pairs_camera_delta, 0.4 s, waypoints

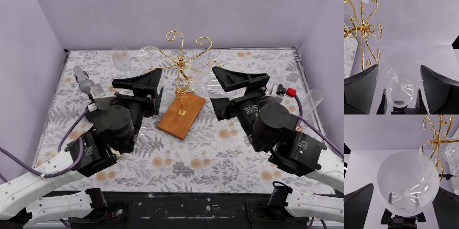R 113 -81 644, -30 -81 49, 1 52 86, 89. L -40 -85 656, 19 -84 50, -2 -51 -86, 68. Camera 934, -3 -52 -86

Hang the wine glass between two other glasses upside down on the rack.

R: position x=+26 y=+50 z=-8 rotation rx=-1.6 ry=+6.1 rz=-3.7 | L: position x=+1 y=+5 z=+3 rotation rx=-0.5 ry=-2.6 rz=+5.4 grip=-14
